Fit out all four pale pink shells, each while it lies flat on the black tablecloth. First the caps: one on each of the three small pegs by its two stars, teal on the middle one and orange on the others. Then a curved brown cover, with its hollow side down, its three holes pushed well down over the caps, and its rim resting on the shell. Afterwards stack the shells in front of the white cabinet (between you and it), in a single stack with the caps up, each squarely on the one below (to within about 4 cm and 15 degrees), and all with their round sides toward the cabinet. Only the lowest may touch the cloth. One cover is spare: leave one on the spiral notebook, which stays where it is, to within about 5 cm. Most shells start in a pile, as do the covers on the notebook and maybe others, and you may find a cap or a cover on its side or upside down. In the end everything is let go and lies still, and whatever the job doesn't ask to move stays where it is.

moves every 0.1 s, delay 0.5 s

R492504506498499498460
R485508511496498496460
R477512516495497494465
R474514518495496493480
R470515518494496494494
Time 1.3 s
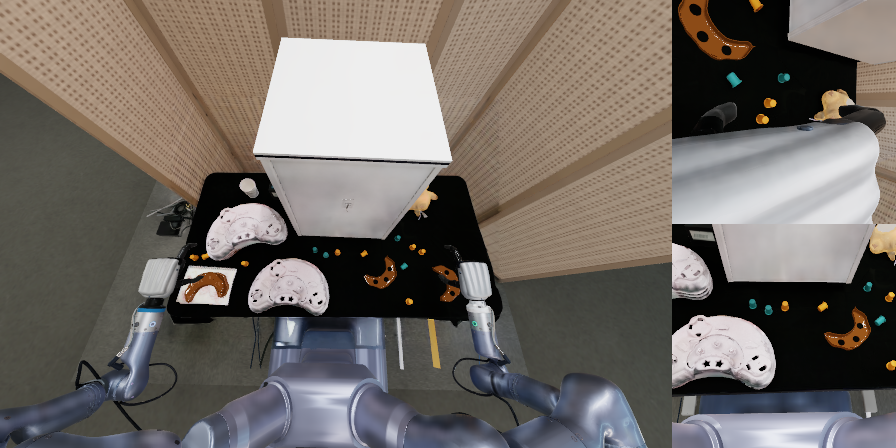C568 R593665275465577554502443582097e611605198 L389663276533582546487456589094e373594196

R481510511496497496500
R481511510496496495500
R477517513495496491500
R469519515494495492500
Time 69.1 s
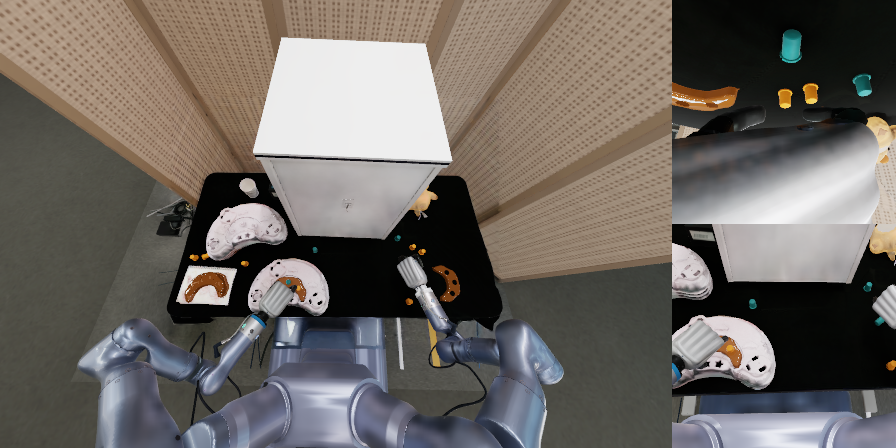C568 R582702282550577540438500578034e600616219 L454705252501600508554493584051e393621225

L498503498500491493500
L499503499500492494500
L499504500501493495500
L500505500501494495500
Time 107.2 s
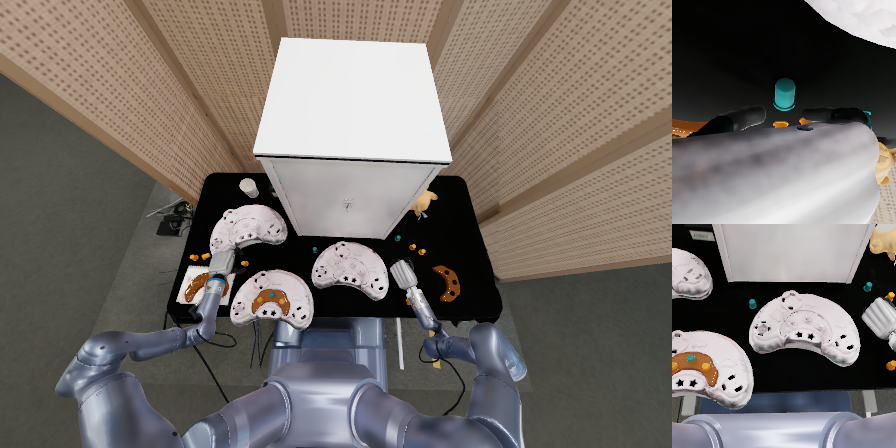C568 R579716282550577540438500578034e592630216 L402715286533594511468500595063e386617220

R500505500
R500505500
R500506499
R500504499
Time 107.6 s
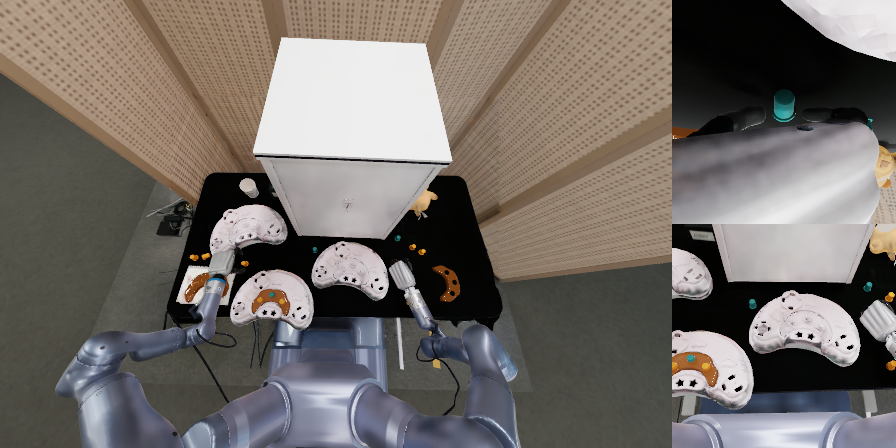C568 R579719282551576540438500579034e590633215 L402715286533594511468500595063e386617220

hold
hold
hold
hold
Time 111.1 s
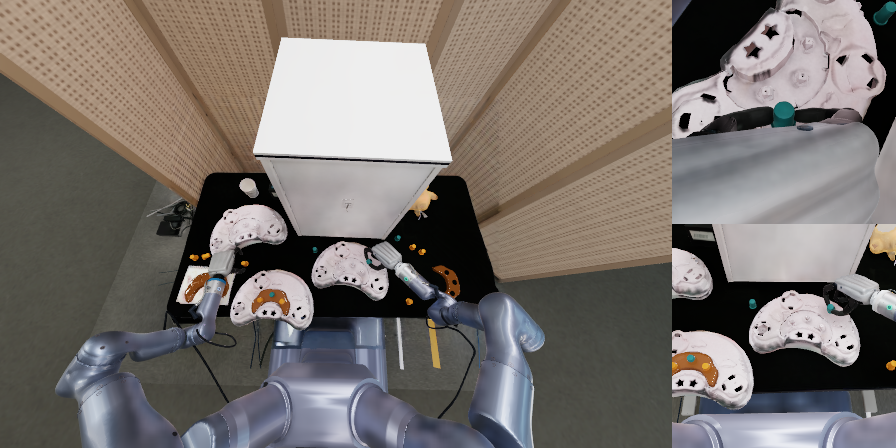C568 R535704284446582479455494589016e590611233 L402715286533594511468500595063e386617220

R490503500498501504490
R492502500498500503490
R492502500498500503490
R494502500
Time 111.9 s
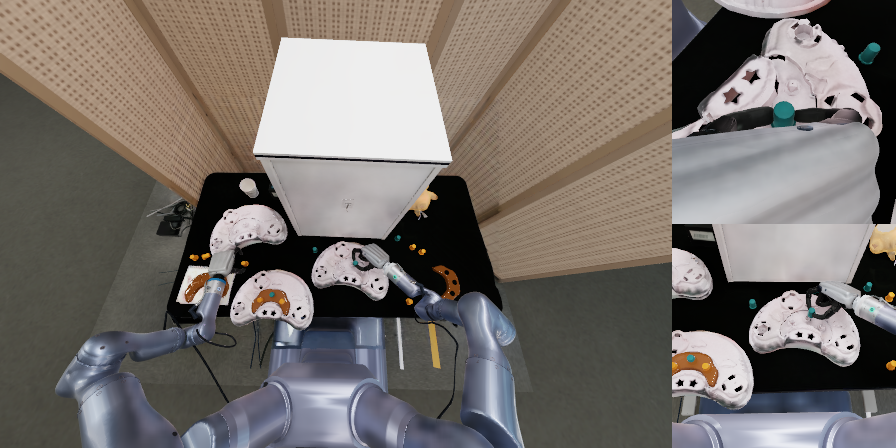C568 R523708283432568471459497591016e584619234 L402715286533594511468500595063e386617220

hold
hold
hold
R500502500 L500502500500500500470
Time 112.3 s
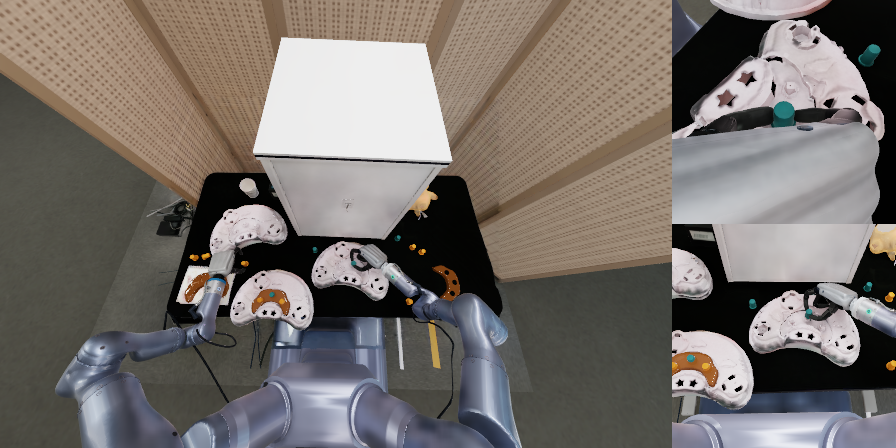C568 R521709283431566471459496591016e583622233 L402715286533594511468500595063e386617220

R500504500 L500504500499500500470
R500506499 L501504500499500500488
R500506499 L501503500
R500504499 L502505500
L502508500
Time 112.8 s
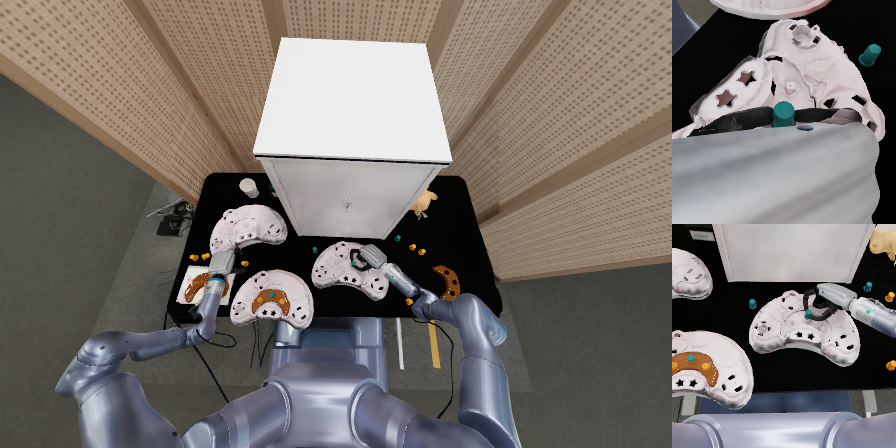C568 R521710284431566471459496591016e582623233 L402715286533594511468499595058e386617220

L502508499
L501508499
L501508499
L502509498
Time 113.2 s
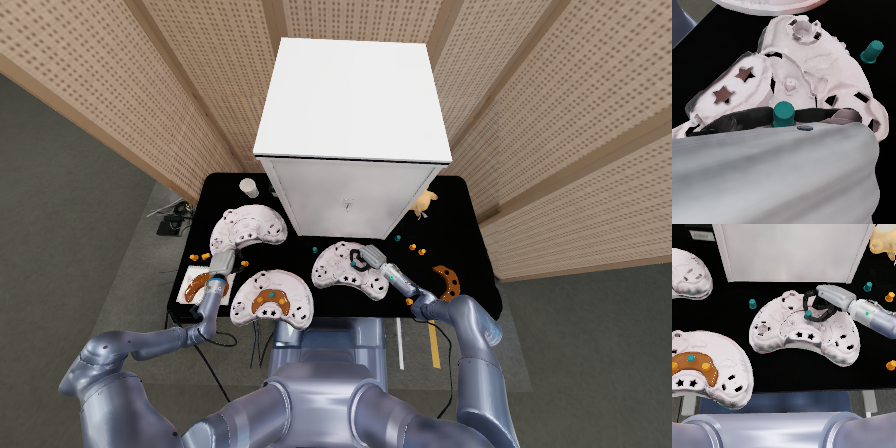C568 R521712283431566471459496591016e581624233 L402716286532594511468500595037e387618220

L501506498
L501502498
hold
hold
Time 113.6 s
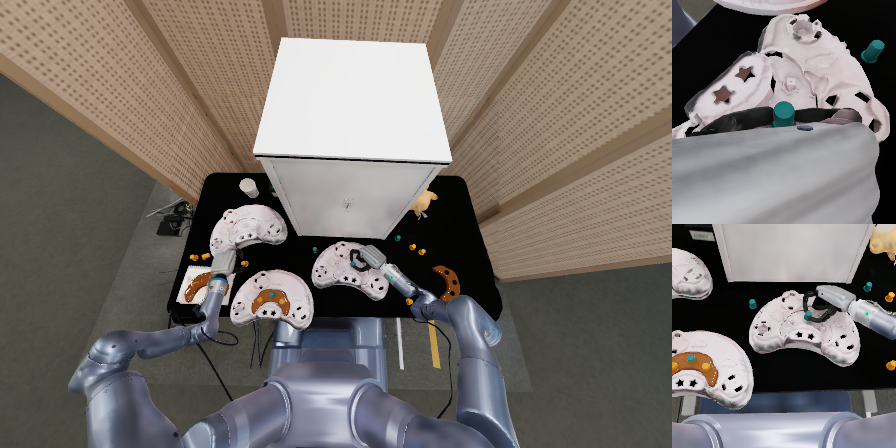C568 R521712283431566471459496591016e581625233 L402719286532594511468500595037e388620220

hold
hold
R500503501
R500505501
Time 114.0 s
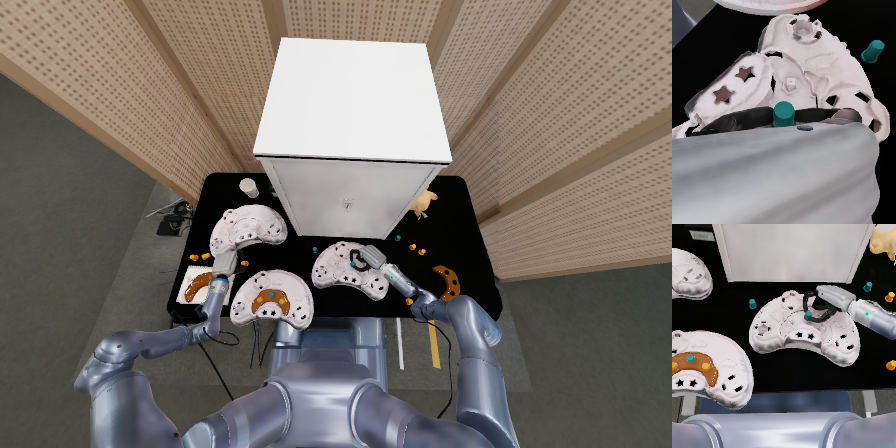C568 R521712283431566471459496591016e581625233 L402720286532594511468500595037e389621220

R500504501
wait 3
R500499500499500500527 L500501500500500500464
R500499500499500500527 L500501500500500500464
R500490501500500500516 L500500500500500500489
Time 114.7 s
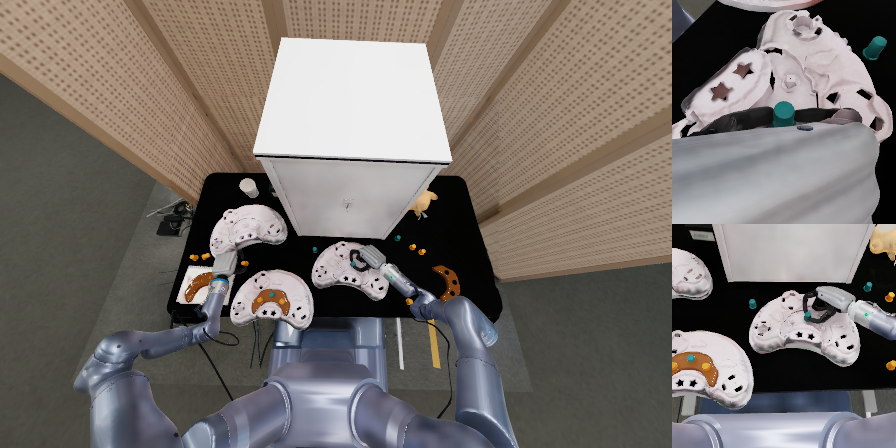C568 R521713284431566471459496591016e580626232 L402720286532594511468500595037e389621220

R500481501500500500505 L501500500500500500489
R501483503 L501500500500500500489
R503490503501501500500
R514493505502505498500 L501494501
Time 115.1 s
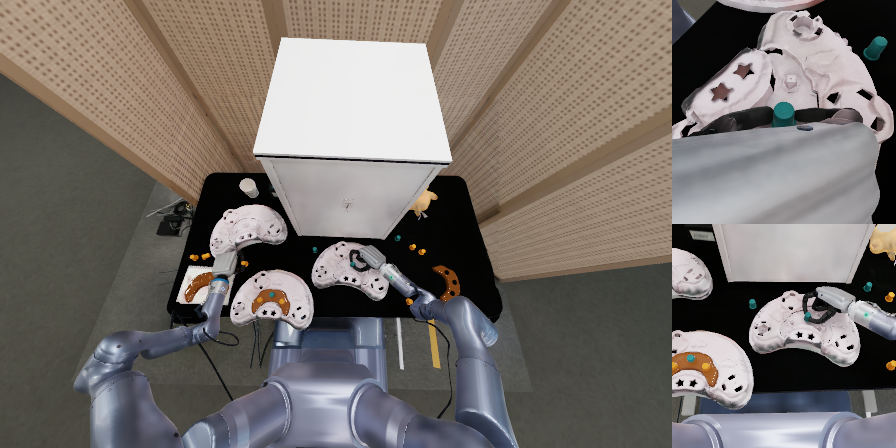C568 R521713283431566471459497591024e581625232 L402720286532594511468500595016e389621220

R526491509503509498500 L502489501500501500490
R534492511503511497500 L511484503502505500490
R535495510503511496500 L520483503502509500490
R530496509502510496500 L523486502501510501490
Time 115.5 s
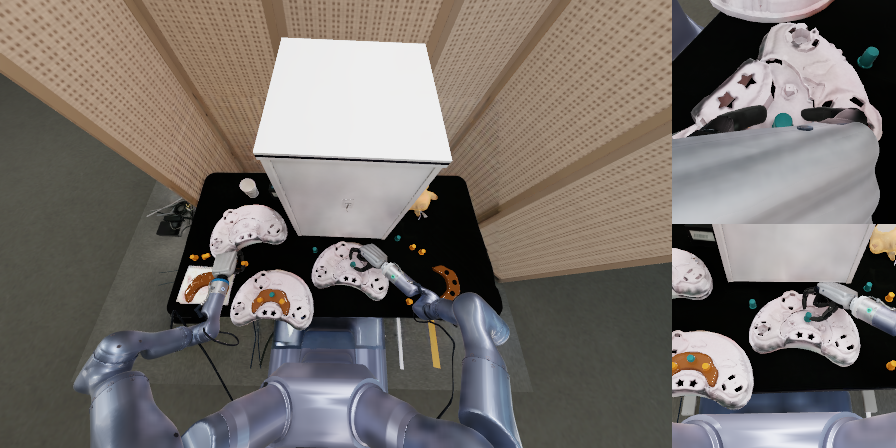C568 R521708284431566471459496591032e584621234 L402720286532594511468500595016e389621220

R529497508502509496500 L525487503501509501490
R529498508502509496500 L532488502501509500490
R532499508502509495500 L535488502501510500490
R519498505501506498500 L521492502501507500490
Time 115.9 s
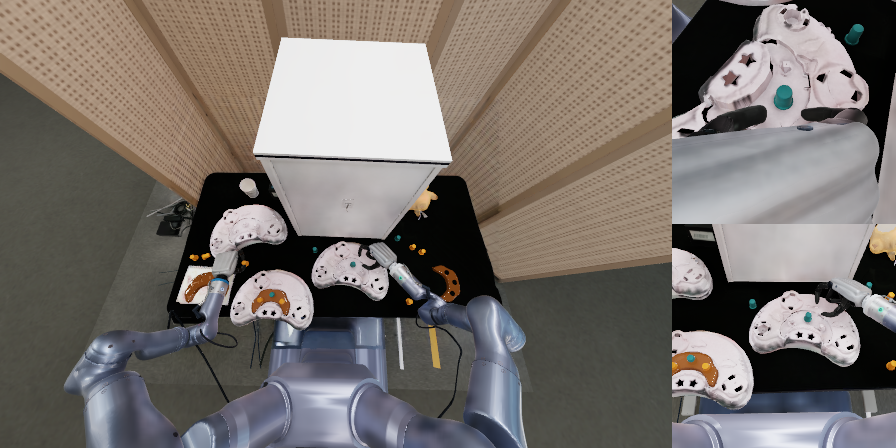C568 R532706287432571482469494595032e589618231 L406717285533594509473500596016e388618221

R520498504501506498500 L521493502501506500490
R525500505501508496500 L528493501500508500490
R532500507501510494500 L537491502500510499490
R519499504501506497500 L523494502501506500490
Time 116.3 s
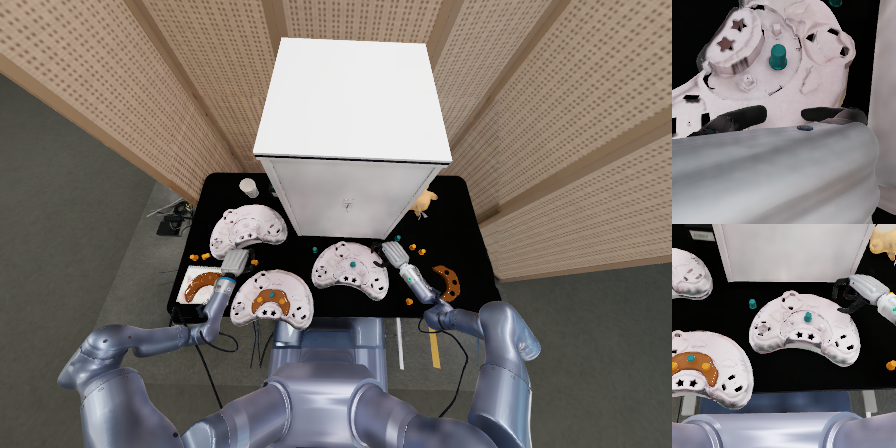C568 R544705290435576493481493598032e593616228 L418712285534594505486499599016e388615224

R518499504500506498500 L523495501501505500490
R525501505500507496500 L530495501500507500490
R530501506500509495500 L538493501500509499490
R519501504500506497500 L524495501500506500490
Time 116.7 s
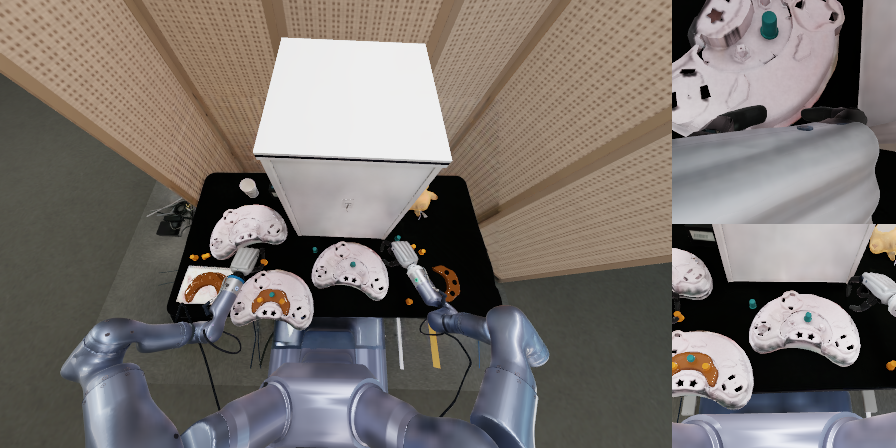C568 R554706292440580501490492599032e595615226 L429709286535594502497499600016e390614227

R517501504500505497500 L525497500500506500490
R524502504499507496500 L531497500500507500490
R529502505499509495500 L539495499500509499490
R519501503500505497500 L525496500500506499490
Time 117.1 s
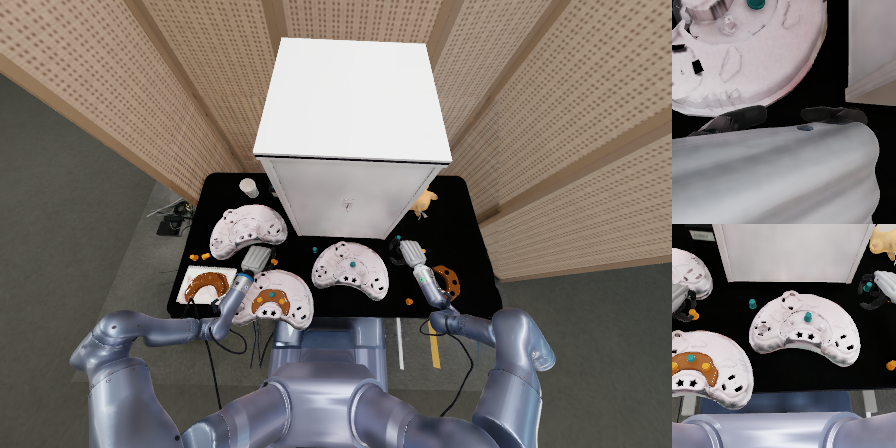C568 R563706293445583507499491600033e597614225 L440707286534594499507499600016e393613230

R516501502499505498500 L524497500500506499490
R523503503498507496500 L531497500500507500490
R527503505498508496500 L538496500500509500490
R517501504499505497500 L525497500500506499490
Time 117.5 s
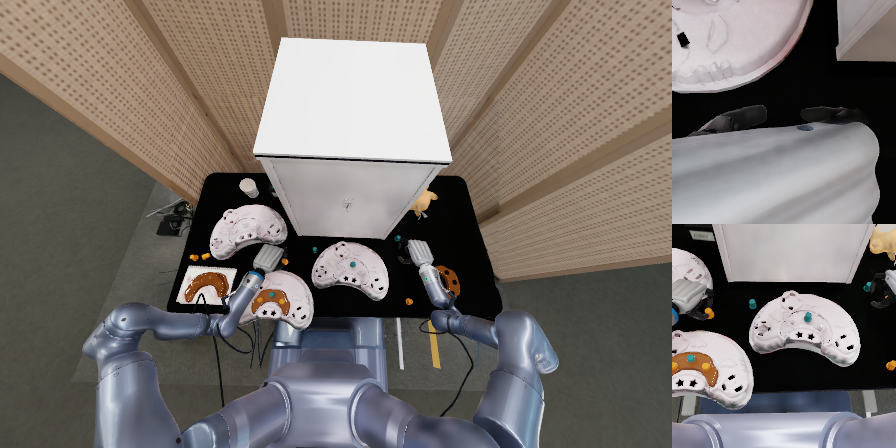C568 R573707295451586511508492599033e598614224 L452706285534594495517499599016e397613234

R516501504499505497500 L524498500500506500490
R520503504498506497500 L531498500500507500490
R524504504498507497500 L539497499500509499490
R514503503498504498500 L524499500500506500490
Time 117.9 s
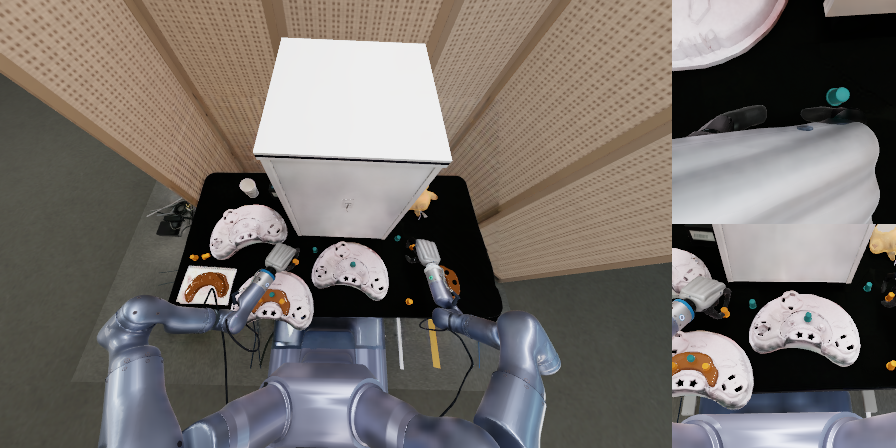C568 R581708296457589513516493598033e598613224 L463705285534594492526499596016e401613238

R510503503498504499500 L524499500500506500490
R513505503497505499500 L531500499500508500490
R517505504497505498500 L538499498500510500490
R509503503498503499500 L524499499500507500490
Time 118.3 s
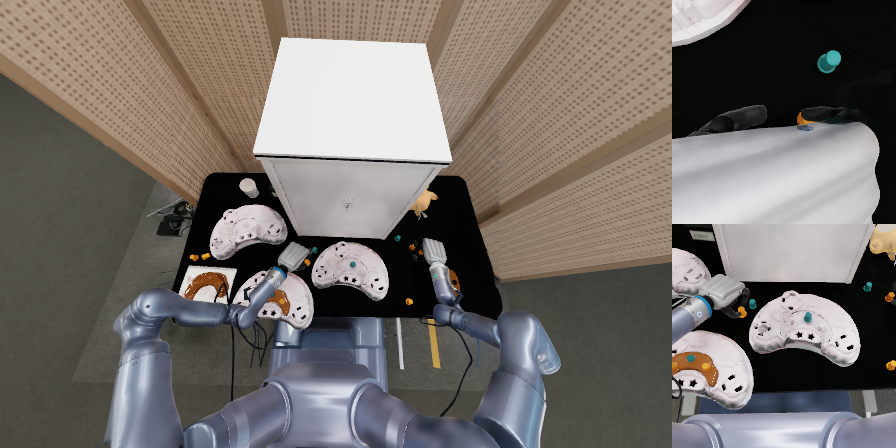C568 R590710297463592515524494597033e598613224 L475704284533594488536499593016e407613242

R506503502499503500500 L524500498500507500490
R508505502498503500500 L529502498500508501490
R509505502498503500500 L533501496500509500490
R506503502498502500500 L526501498500507500490e512504502
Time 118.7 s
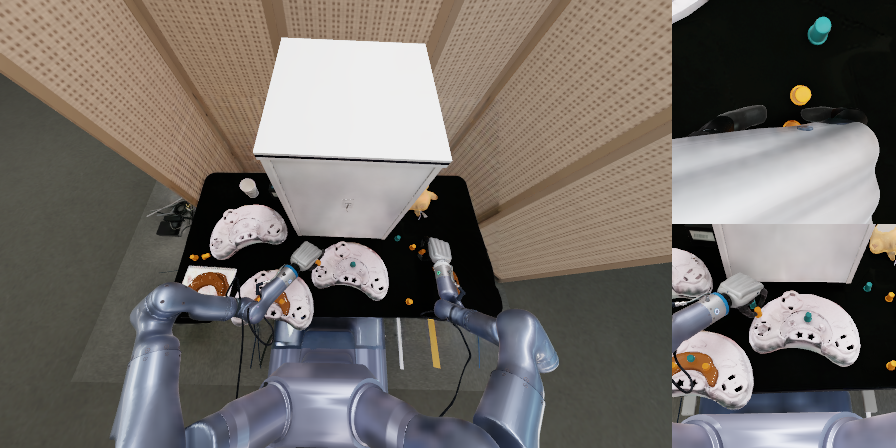C568 R597711298466593514531497595033e597613225 L486704284532594485545499589016e413613245

R501503501 L520503498501506500490
R499502501 L517503497500506500490
R498502501 L514503497500505501490
R498501501 L511502499501504500490
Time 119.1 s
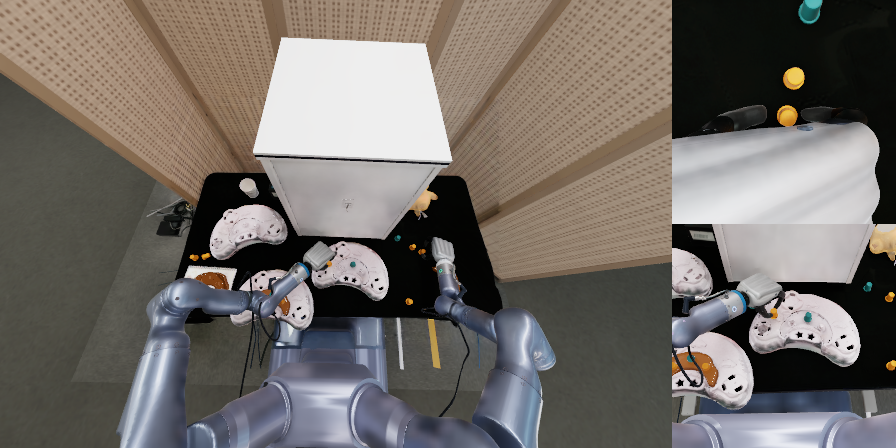C568 R601713299468594513535499594033e597614225 L497705283529594481555500584016e420613247

R498501500 L509502499500504500490
R498501501 L508502499500503500490
L508501499501503500490
L506501499
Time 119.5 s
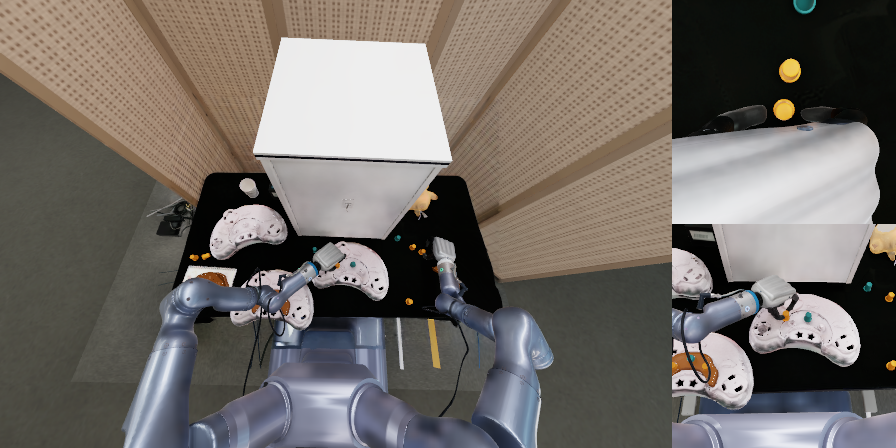C568 R603714299468594512537500593033e596614226 L505706282527594478561500579016e424615247

R499501500 L503502500
R500502500 L502504500
R500502500 L502503500
hold
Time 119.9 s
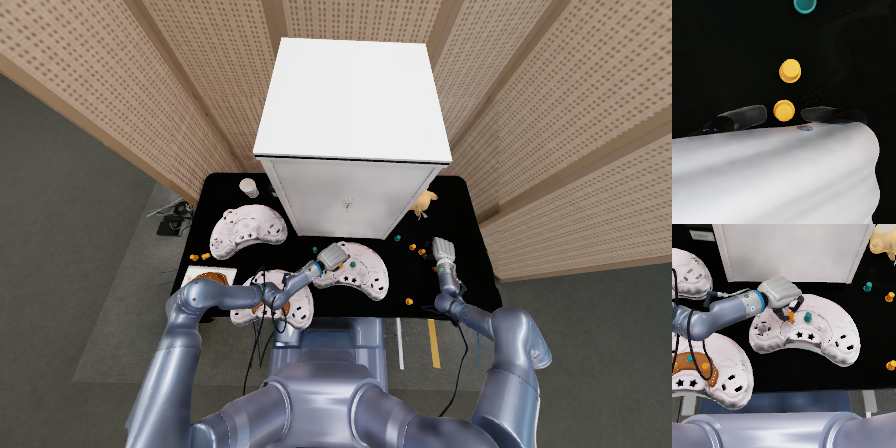C568 R603715299468594512536500593033e596615226 L508707281526594477565500576016e426616247

hold
hold
hold
R501505499 L500503500
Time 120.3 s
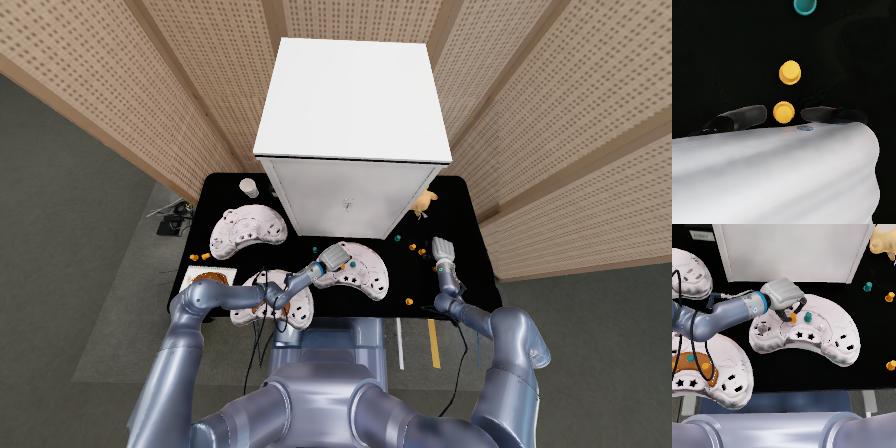C568 R602715299468594512536500593033e596615226 L510708281526594478566500575016e427617247

R501508499 L499505500
R501506498 L499504499
R501505499 L499503500
R501507499 L500504500
R500507498 L499504500
R500507498 L500503499
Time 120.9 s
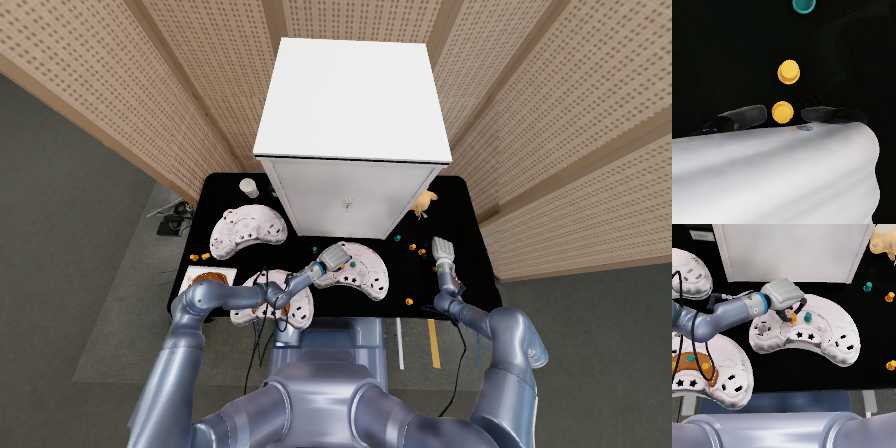C568 R602716299468594513536500593033e595616225 L510709281526594478566500575016e427618247

R501507499
R500507498
R500504498
hold
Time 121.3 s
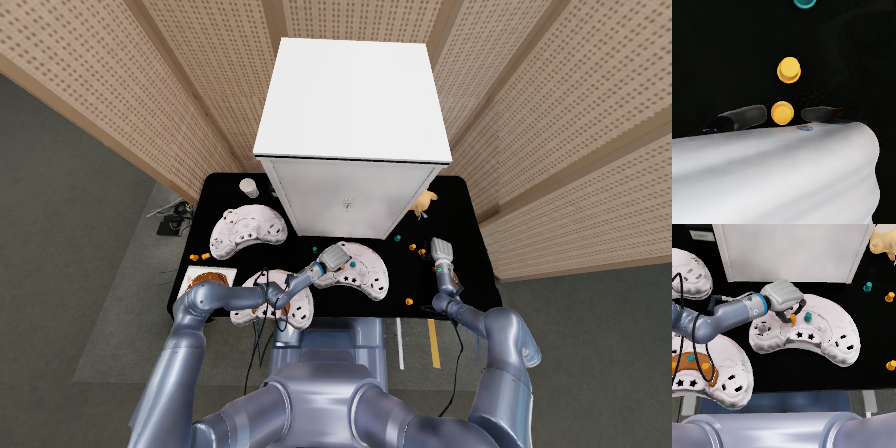C568 R602718299468594513536500593033e594619225 L510711281526594478566500575016e427619246

hold
hold
hold
hold
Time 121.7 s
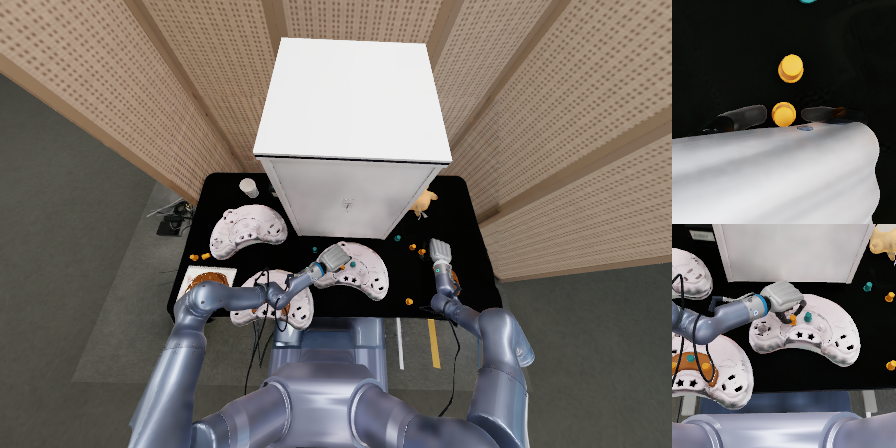C568 R602721299468594512536500593033e593621225 L510711281526594478566500575016e428619246

hold
L500502500
L500505501
L501504500
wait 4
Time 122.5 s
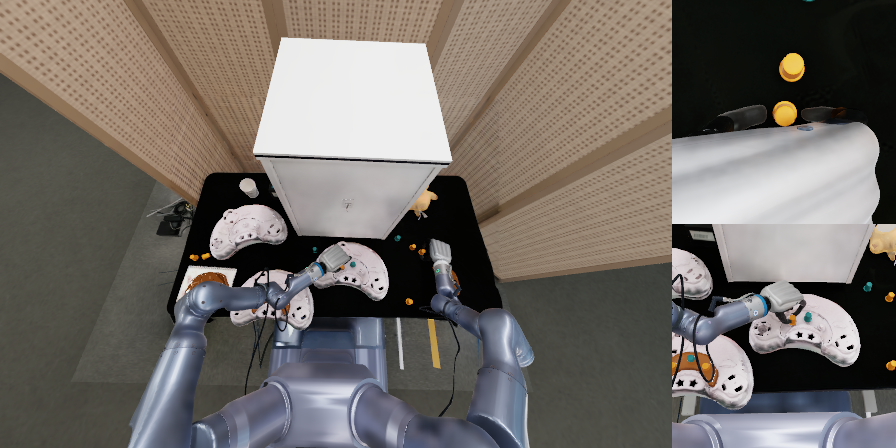C568 R602721299468594512536500593033e593621225 L510712281526594478566500575016e428620246

R501500501500501500464 L500499501500501500528
R500500501500501500464 L500499500500501500528
R500500501500500500488 L499490501500500501516
R499499501500500500488 L500480501500500500505
R499500500500500500488 L499481503
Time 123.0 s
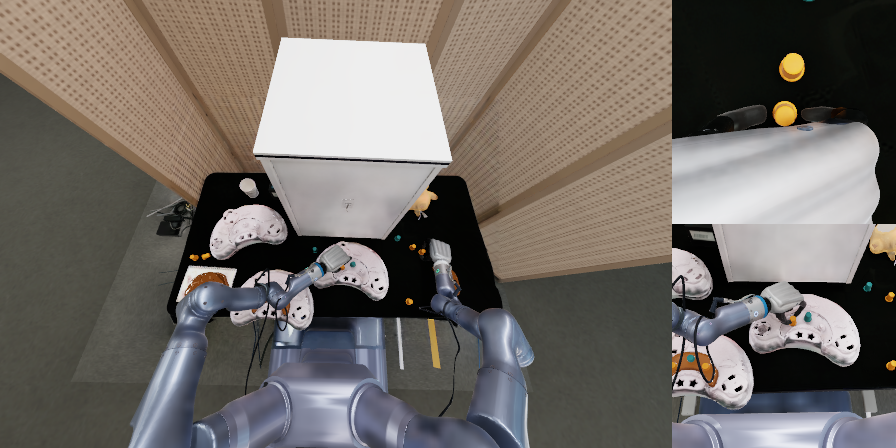C568 R602721299468594512536500593033e593621225 L510713281526594478566500575016e428620246

L497488504500498500500
R500494501 L485488506499495501500
R499489500500499500490 L474485510499493500500
R500488501 L474488512500493500500
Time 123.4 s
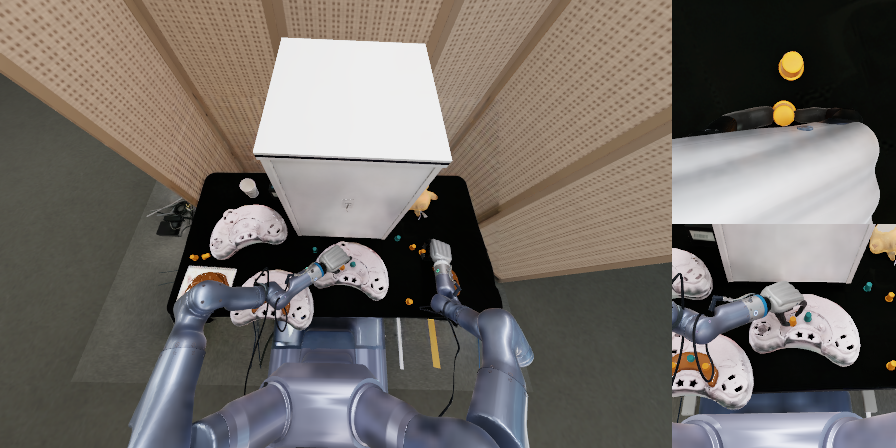C568 R603721299468594512537500593016e593621225 L510710280525594477567501575032e427618246

R492488498502495500490 L473491510499494501500
R482488493502492501490 L469491509499494501500
R480489490502491500490 L464491513500493501500
R490493494501495500490 L478495507500495501500
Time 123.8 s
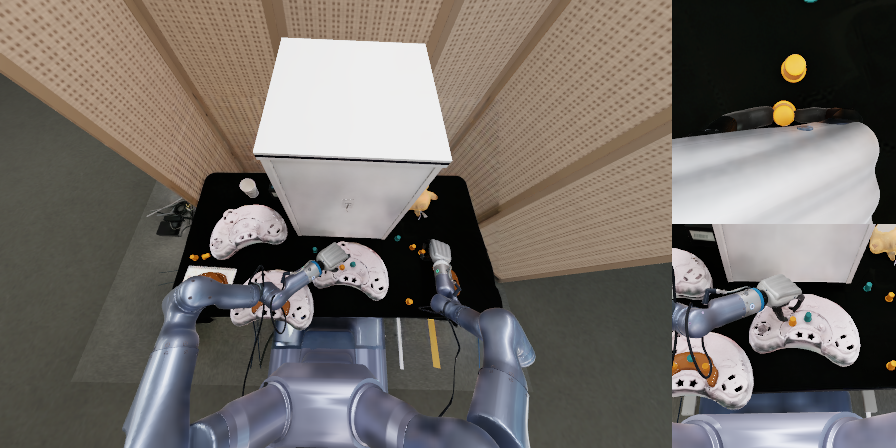C568 R602720298468594512536501593016e594620225 L506705282525594477563501577032e424613248

R485494492501494500490 L479495507500496501500
R476492489501492500490 L473494507499495500500
R469492487501491501490 L464493512500493501500
R483494493500495500490 L478496506500496501500
